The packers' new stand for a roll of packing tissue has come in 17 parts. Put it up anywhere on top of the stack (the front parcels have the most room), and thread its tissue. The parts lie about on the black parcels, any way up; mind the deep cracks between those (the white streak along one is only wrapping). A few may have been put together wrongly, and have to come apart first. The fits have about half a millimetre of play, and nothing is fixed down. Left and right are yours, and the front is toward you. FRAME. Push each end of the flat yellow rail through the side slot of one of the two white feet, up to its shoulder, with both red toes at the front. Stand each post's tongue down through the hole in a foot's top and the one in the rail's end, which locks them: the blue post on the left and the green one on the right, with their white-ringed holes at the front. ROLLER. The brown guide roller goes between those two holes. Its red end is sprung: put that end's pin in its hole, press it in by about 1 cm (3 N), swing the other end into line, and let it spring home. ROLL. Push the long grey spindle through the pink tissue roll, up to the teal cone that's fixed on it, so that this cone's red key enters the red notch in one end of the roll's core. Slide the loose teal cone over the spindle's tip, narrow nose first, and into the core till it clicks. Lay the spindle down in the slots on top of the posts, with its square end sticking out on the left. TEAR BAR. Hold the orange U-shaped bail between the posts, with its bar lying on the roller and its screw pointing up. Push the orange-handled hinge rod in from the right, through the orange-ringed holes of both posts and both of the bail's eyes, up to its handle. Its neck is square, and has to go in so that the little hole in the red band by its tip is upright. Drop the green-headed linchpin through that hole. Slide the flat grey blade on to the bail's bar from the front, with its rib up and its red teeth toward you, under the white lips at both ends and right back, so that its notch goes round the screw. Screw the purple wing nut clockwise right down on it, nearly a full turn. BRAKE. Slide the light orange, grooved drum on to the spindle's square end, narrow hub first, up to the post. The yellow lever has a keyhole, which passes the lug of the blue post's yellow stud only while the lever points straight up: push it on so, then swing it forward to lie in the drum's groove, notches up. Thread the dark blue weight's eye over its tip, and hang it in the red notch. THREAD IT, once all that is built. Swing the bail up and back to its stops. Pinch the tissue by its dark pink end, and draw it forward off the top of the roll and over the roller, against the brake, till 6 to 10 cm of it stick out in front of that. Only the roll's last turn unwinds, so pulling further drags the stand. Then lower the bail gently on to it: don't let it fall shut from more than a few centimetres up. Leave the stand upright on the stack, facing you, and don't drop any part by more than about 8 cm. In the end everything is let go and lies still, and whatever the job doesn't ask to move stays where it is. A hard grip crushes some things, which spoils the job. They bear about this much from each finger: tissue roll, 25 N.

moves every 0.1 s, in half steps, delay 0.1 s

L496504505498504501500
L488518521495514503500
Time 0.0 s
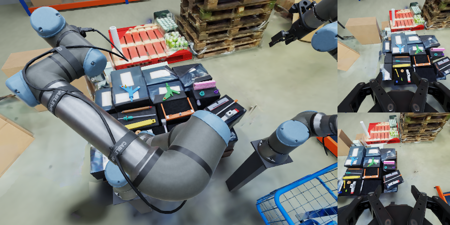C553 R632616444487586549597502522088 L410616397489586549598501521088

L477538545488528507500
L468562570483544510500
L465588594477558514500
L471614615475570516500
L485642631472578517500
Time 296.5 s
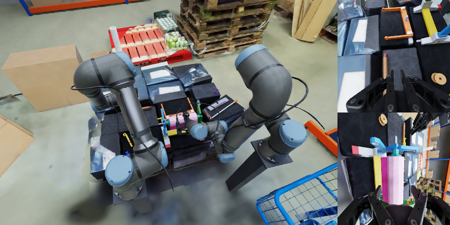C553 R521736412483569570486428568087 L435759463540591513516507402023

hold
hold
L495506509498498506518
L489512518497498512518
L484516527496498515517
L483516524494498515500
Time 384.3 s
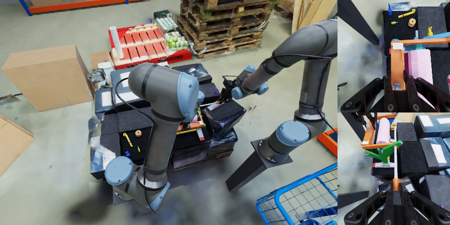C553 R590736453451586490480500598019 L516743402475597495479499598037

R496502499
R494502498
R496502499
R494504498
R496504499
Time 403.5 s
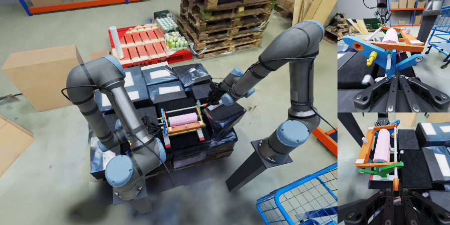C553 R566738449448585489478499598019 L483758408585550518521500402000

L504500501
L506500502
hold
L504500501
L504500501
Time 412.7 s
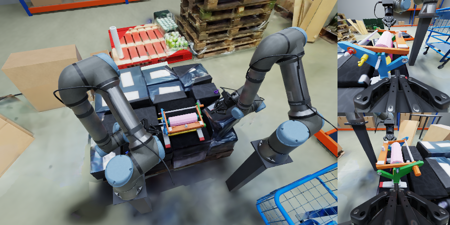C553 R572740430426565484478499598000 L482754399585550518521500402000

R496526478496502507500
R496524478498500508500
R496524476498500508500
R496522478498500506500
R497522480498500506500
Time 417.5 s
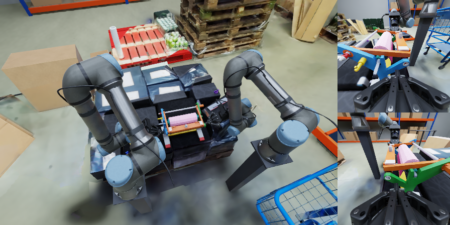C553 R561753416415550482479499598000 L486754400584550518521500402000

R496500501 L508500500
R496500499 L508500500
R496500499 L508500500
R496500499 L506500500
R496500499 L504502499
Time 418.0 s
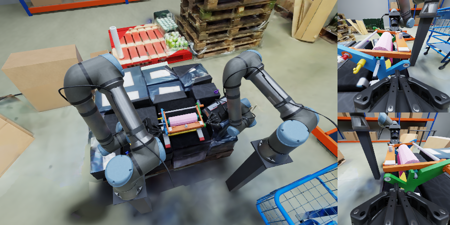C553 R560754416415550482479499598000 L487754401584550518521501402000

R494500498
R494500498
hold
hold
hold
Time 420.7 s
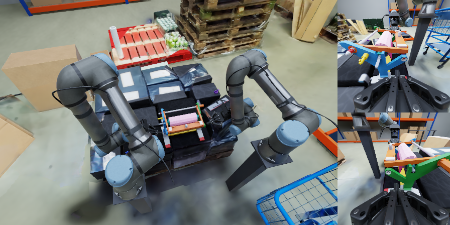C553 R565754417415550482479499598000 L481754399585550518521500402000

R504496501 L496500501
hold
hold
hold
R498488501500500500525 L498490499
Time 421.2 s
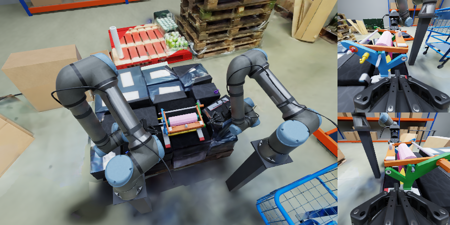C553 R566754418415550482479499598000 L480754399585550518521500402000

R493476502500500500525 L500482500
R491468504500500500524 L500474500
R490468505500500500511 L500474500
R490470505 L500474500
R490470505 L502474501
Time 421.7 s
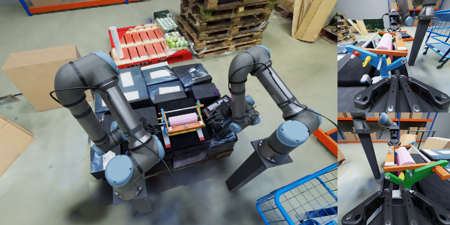C553 R564748418415550482479499598025 L480749399585550518521500402000

R491470504 L502474499
R493472504 L502476499
R492474500503500497500 L501474498
R492476500504498493500 L500472500
R490474497505496489500 L500466500
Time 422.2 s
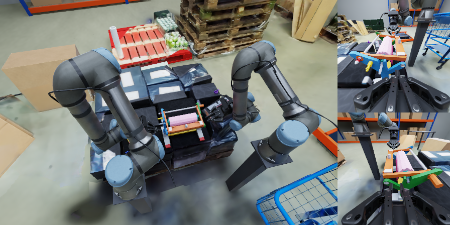C553 R562742419416551482479499598025 L480744399585550518521500402000

R490474499505496489500 L500466500
R490474497507496491500 L500466500
R490476497505496491500 L500470500
R491474495508494488500 L500482500
R487474494511492484500 L502492501
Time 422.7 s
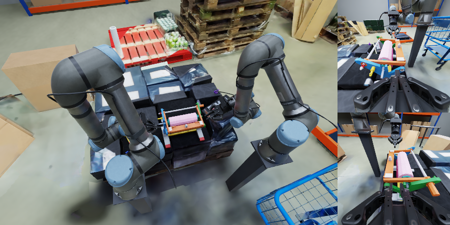C553 R560736419421559482475496597025 L480737399585550518521500402000

R488472492513492483500
R487474494511492484500
R488474492511492484500
R486474490511490482500
R485474487513490483500
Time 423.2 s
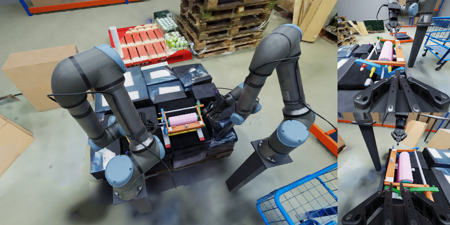C553 R557730417430570483469492595025 L480736399585550518521500402000

R486476490513490485500
R486480490513490485500
R487478488513490483500
R484476485515490484500
R487480488512490487500
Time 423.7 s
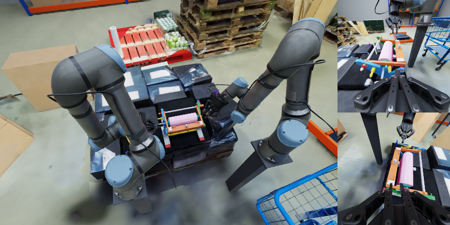C553 R554725414442580486460487591025 L480736399585550518521500402000

R487482486512490487500
R485482487513488485500
R480478484517488484500
R482482489514490487500
R485482485513490489500
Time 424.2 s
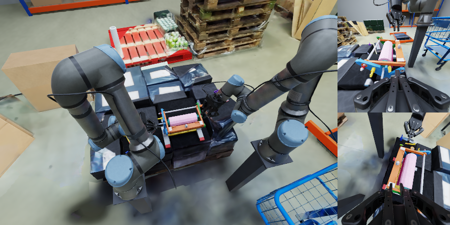C553 R551721411453588490450483585025 L480736399585550518521500402000

R484482485514490487500
R480480482516486486500
R483484487512490487500
R483486487512490489500
R482486484514490487500
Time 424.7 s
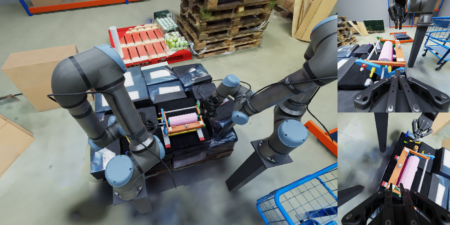C553 R548717408462593496441480578025 L480736399585550518521500402000

R478482481518486487500
R484486485513488489500
R484486485513488489500
R482488482513488489500
R477484479518486488500
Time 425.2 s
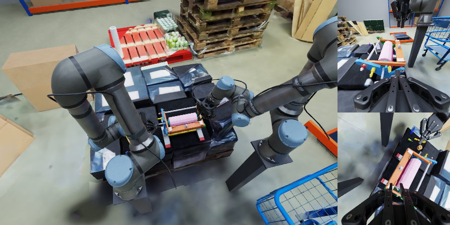C553 R544714404472596503432478570025 L480736399585550518521500402000

R484490485513490491500
R482490484515490490500
R482490484515488490500
R475486478518484488500
R482490484513488491500
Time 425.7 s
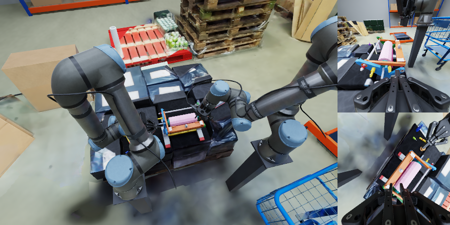C553 R540712400479597513424476560025 L480736399585550518521500402000

R482490482515488492500
R482492482515488490500
R477490477518486488500
R480492484515490492500
R482494482515488492500
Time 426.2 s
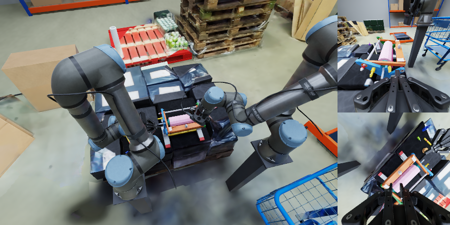C553 R536710396485596523416476549025 L480736399585550518521500402000

R480494482515486492500
R475494478518484488500
R482496484515488492500
R482498484515488492500
R480498482517488492500
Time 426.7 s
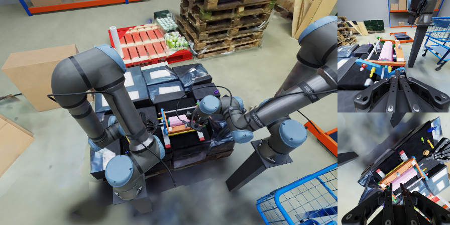C553 R532709392489594533410476537025 L480736399585550518521500402000

R475496478519484491500
R480496482514488494500
R482498484514488494500
R478500481517488492500
R475500478519484491500
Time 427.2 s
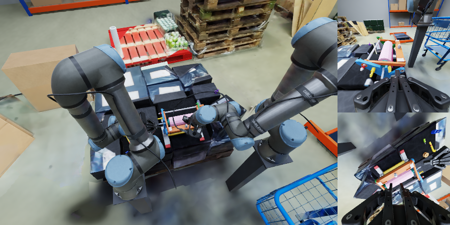C553 R527708388491589544406478525025 L480736399585550518521500402000

R480500482514488494500
R480500484514488494500
R478500483516486494500
R473500478521484493500
R482502484516488494500
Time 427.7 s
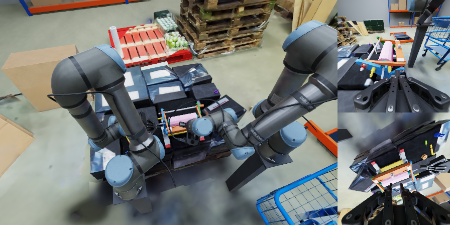C553 R523708383490583554403481512025 L480736399585550518521500402000

R480502484516488494500
R478504483516486494500
R473504478519482493500
R480502484514488494500
R479502486516488496500
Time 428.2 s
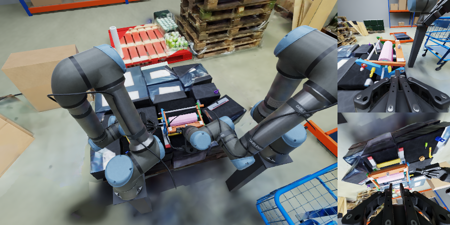C553 R518709379487576564401485498025 L480736399585550518521500402000

R478504483518486497500
R473506480520484495500
R480506484516488494500
R477506485516488496500
R477508485518486497500
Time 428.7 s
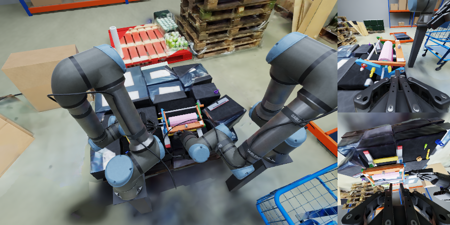C553 R513710376483568572401489487025 L480736399585550518521500402000

R472508482520484495500
R478506483516486496500
R479506486516486496500
R477508485515486498500
R473512484520484497500
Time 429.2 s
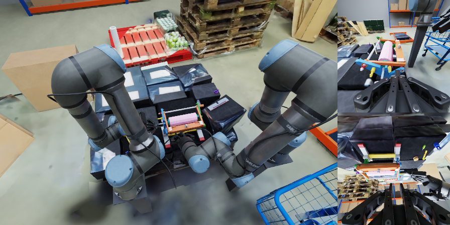C553 R508711373476558578403495475025 L480736399585550518521500402000

R477510485515488498500
R477510485511492499500
R477512485
R473516484
R473516486502498499500
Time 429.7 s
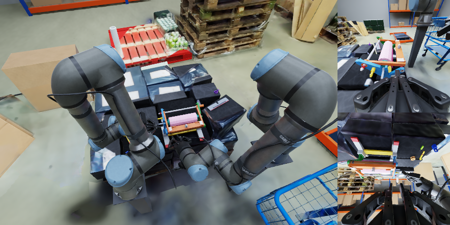C553 R503714369471551581405498468025 L480736399585550518521500402000

R473516486
R473514486
R473514484502498501500
R477512487
R476516489
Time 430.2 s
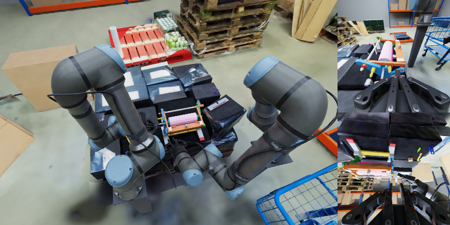C553 R497717366471550581406499466025 L480736399585550518521500402000

R476518489
R474520490
R474518490
R473520492
R474520490
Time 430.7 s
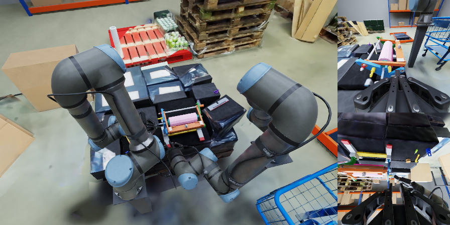C553 R492721364470550581406499466025 L480736399585550518521500402000

R474520490
R476518491
R477520493
R476520495
R474522495
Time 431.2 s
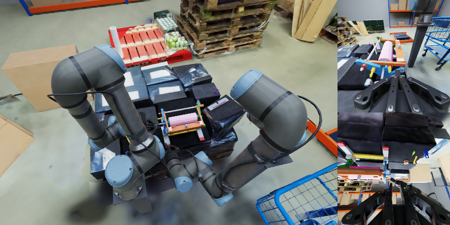C553 R486725362470550581406499466025 L480736399585550518521500402000

R474522497
R476524495
R476522495
R476522495
R476520497
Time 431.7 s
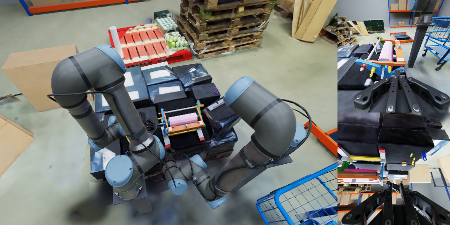C553 R481730361470550581406499466025 L480736399585550518521500402000

R476522497
R478524498
R477526500
R477526500
R475524499
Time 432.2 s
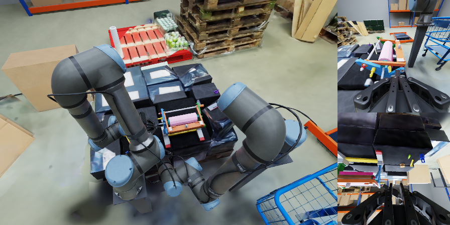C553 R476735360470550581406499466025 L480736399585550518521500402000

R475524499
R477524502
R479524500
R479524502
R479526502
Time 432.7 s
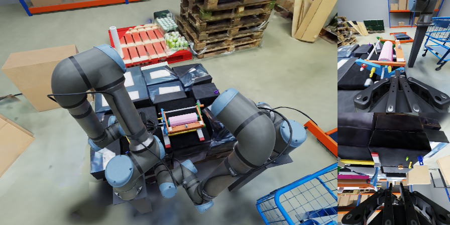C553 R471741360470550581406499466025 L480736399585550518521500402000

R478526504
R479526502
R478526504
R478528504
R480526505
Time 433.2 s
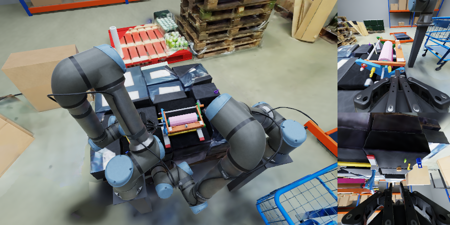C553 R466746361470550581406499466025 L480736399585550518521500402000

R480524503
R480524505
R479526507
R481528507
R481528507
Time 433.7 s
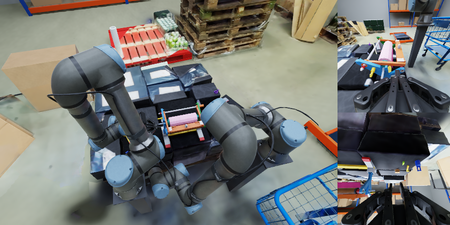C553 R461752362470550581406499466025 L480736399585550518521500402000

R479528507
R479526507
R479526507
R488518505
R495510503
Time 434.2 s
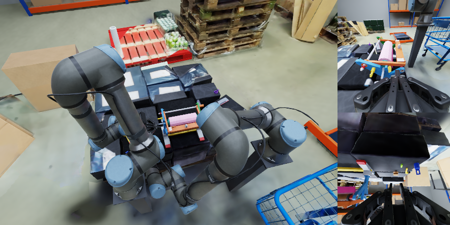C553 R457758363470550581406499466025 L480736399585550518521500402000

hold
hold
R499508510502486499505
R499516518502474499505
R502518521502472499505
R497522518500482500500
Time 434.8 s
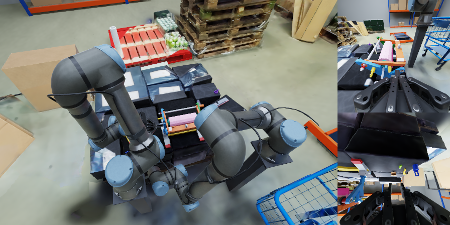C553 R456760365462550578410500457030 L480736399585550518521500402000

R492524514500490500500
R487528515501494498500
R489522509
R487522509
R485524508
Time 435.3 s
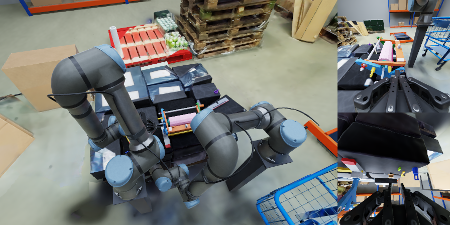C553 R454765368457549576413501450030 L480736399585550518521500402000

R483526510
R483526508
R490516505
R490516505
R490516505
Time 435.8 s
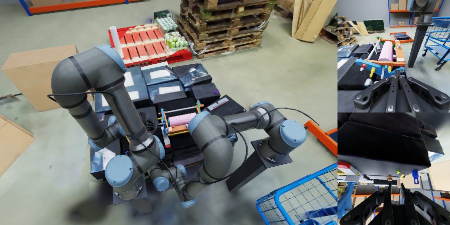C553 R451769369457549576413501450030 L480736399585550518521500402000

R488520507
R490518505
R490516505
R490514505
R493510504
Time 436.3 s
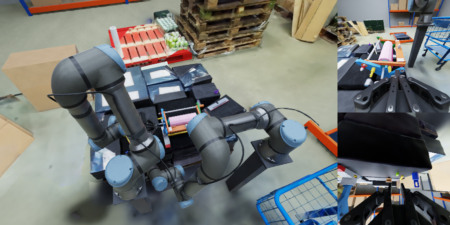C553 R449773371457549576413501450030 L480736399585550518521500402000

R495510503
R495510503
R495512505
R495510505
R495510503
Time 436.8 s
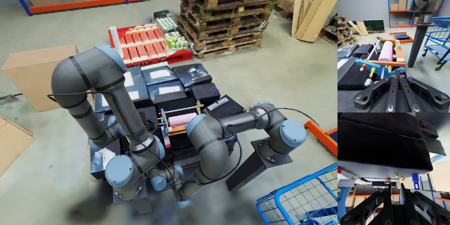C553 R447775372457549576413501450030 L480736399585550518521500402000

R495508503
R495508503
R497506503
R498506501
R498506501
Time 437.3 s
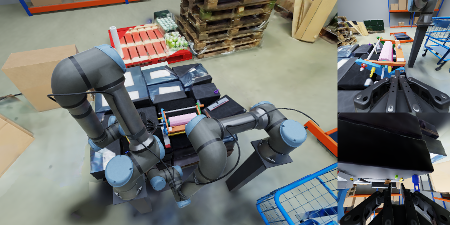C553 R446777372457549576413501450030 L480736399585550518521500402000

R496506501
R498506501
R498506501
R498506501
R495504503
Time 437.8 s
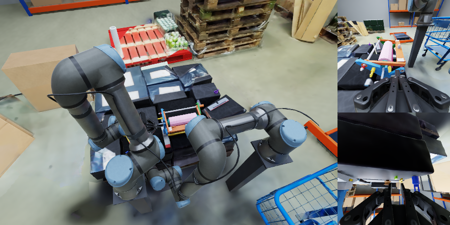C553 R446778372457549576413501450030 L480736399585550518521500402000

R497504503
R497506503
R498506501
R498504501
hold
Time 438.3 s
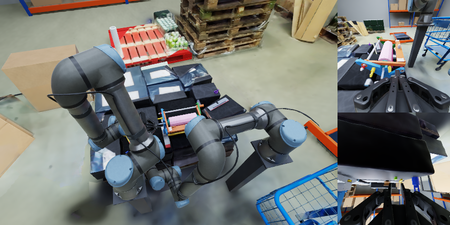C553 R445778373457549576413501450030 L480736399585550518521500402000

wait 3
R495506509500498500500
R491510516
R490512522498496499500
R490508520
R491508518
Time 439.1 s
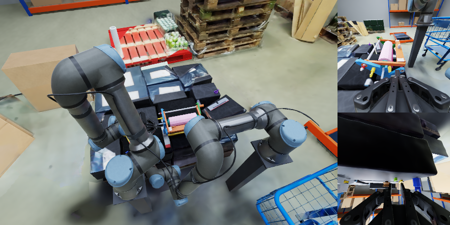C553 R444780376456550575414500449030 L480736399585550518521500402000

R492508514
R492508514
R492508512500498500500
R492506512
R495506509
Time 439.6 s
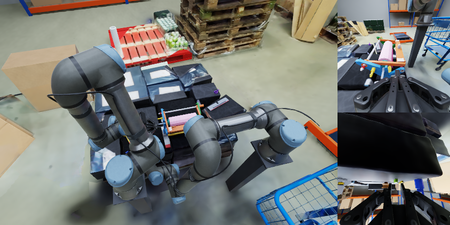C553 R442782379455550574414500448030 L480736399585550518521500402000

R495504509
R496506507
R496504507
R496504505
R496504505
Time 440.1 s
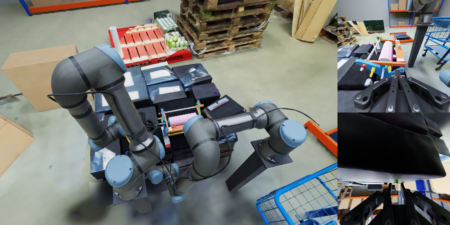C553 R441783381455550574415500448030 L480736399585550518521500402000

R496504505
R498504506
R498504506
R497504503
R497502503
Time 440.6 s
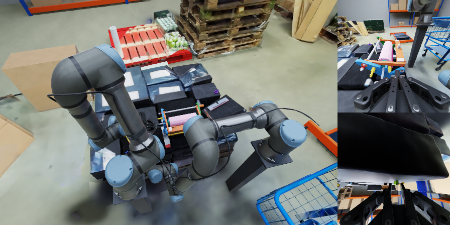C553 R440784382455550574415500448030 L480736399585550518521500402000

R497502503
R498504506
R496504505
R499504504
R497502503
